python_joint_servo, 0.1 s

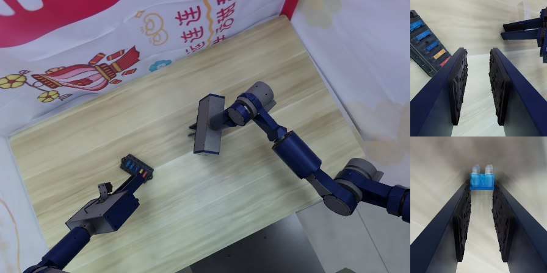R joints -54 114 85 -54 -4 79 138, 519 12 16, 18 29 -94, -85 52 -1, 17. L joints -102 -103 93 -126 -25 110 -16, 445 211 128, 36 -60 -71, -16 -79 59, 18. Camera 372 51 868, 14 -8 -99, -43 -90 1
right.servo_j([-0.945, 1.998, 1.484, -0.951, -0.062, 1.374, 2.416])
right.gripper.move(0.017)
left.servo_j([-1.781, -1.802, 1.627, -2.192, -0.436, 1.918, -0.273])
left.gripper.move(0.018)

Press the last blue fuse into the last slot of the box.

right.servo_j([-0.947, 1.998, 1.484, -0.954, -0.062, 1.374, 2.416])
right.gripper.move(0.012)
